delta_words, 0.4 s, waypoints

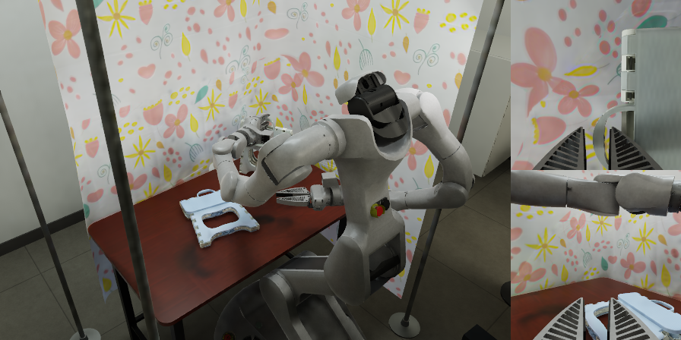R 90 1008 1296, -100 3 -2, -2 0 100, 26. L 46 890 1675, 40 14 91, -6 99 -13, 27. Camera 1175, 0 56 83, 100 0 0

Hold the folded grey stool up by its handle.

R right 0 tipaway 0 open 1 L right 0 tipaway 0 close 27
